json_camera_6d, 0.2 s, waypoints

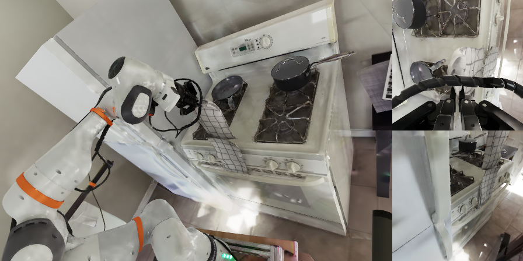R 10 -103 791, 65 19 74, -13 98 -14, 7. Camera 735, -53 -62 -59
{"arm": {"position": [0.010, -0.103, 0.791], "rotation": [0.749, 0.001, -0.663, -0.126, 0.982, -0.141], "gripper": 0.007}}

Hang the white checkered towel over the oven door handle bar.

{"arm": {"position": [0.011, -0.103, 0.792], "rotation": [0.745, -0.001, -0.667, -0.129, 0.981, -0.145], "gripper": 0.000}}
